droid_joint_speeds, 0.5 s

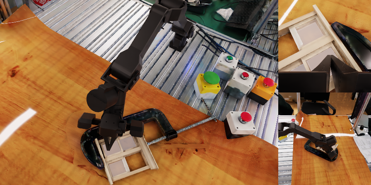R joints -2 136 104 -25 -15 -21, 578 22 26, 54 25 -81, 40 -92 -1, 0. Camera 824 176 691, -57 -22 -79, -50 86 12

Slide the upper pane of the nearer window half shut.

[-0.02, 0.04, 0.16, -0.12, -0.01, -0.01, 1.00]
